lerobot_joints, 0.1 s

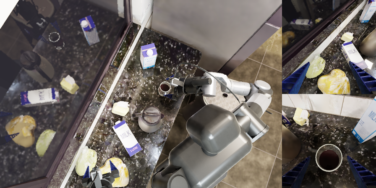R joints -10 -53 21 -133 -45 54 -84, 373 -121 107, 56 53 -64, 69 -73 0, 96. L joints 66 50 70 -131 124 52 137, 240 419 285, 75 -29 -59, -39 -92 -4, 103. Camera 159 244 1541, 18 -15 -97, -61 -79 1
{"right_j1.pos": -9.5, "right_j2.pos": -53.2, "right_j3.pos": 20.6, "right_j4.pos": -132.9, "right_j5.pos": -44.6, "right_j6.pos": 54.1, "right_j7.pos": -84.2, "right_grip.pos": 92, "left_j1.pos": 65.9, "left_j2.pos": 49.9, "left_j3.pos": 69.9, "left_j4.pos": -130.5, "left_j5.pos": 124.5, "left_j6.pos": 52.1, "left_j7.pos": 137.3, "left_grip.pos": 100}

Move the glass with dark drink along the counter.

{"right_j1.pos": -9.6, "right_j2.pos": -51.6, "right_j3.pos": 22.3, "right_j4.pos": -130.5, "right_j5.pos": -43.1, "right_j6.pos": 52.8, "right_j7.pos": -85.3, "right_grip.pos": 92, "left_j1.pos": 65.9, "left_j2.pos": 49.9, "left_j3.pos": 69.9, "left_j4.pos": -130.5, "left_j5.pos": 124.5, "left_j6.pos": 52.1, "left_j7.pos": 137.3, "left_grip.pos": 100}
